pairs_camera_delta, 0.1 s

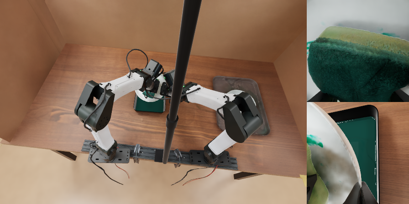R 69 -68 904, -23 -13 96, 94 21 26, 2. L -16 -85 909, 9 3 100, 96 26 -9, 48. Camera 870, 2 -52 -86

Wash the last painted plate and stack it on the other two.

R: position x=+0 y=+0 z=+1 rotation rx=+0.0 ry=+0.1 rz=-0.1 grip=-2 | L: position x=-1 y=-9 z=+11 rotation rx=+0.8 ry=-0.3 rz=-0.9 grip=-4
